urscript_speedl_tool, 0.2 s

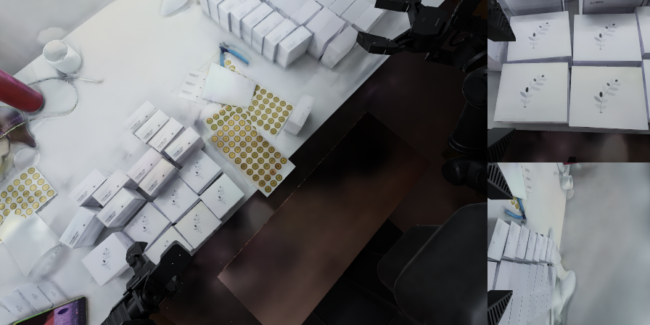R 294 523 487, -83 27 49, 50 -2 86, 108. L -224 685 -114, -22 95 21, 68 31 -67, 102. Camera 763, 0 98 21, 100 0 0

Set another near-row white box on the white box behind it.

speedl(in_tool([0.000, 0.000, 0.000, 0.00, 0.00, 0.00]), a=5) # right
rq_move(0) # right
speedl(in_tool([-0.001, 0.000, 0.004, 0.00, 0.00, 0.00]), a=5) # left
rq_move(13) # left
